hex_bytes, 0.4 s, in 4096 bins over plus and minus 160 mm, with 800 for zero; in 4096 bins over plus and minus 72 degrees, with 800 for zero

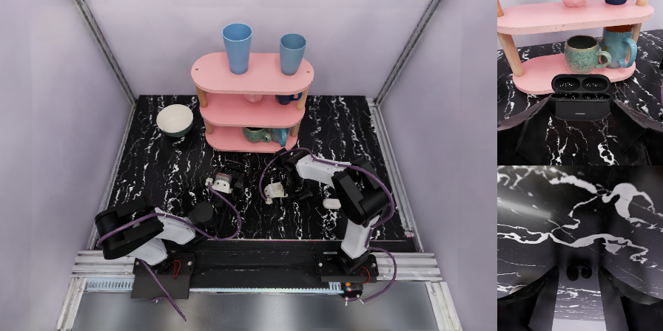R 199 960 435, 9 100 3, -35 1 94, 44. L -63 796 431, 28 -13 95, 96 1 -29, 68. Camera 973, -1 87 50, 100 1 0

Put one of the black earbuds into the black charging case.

80A8088177F98057E7C92800800800800800800ADE
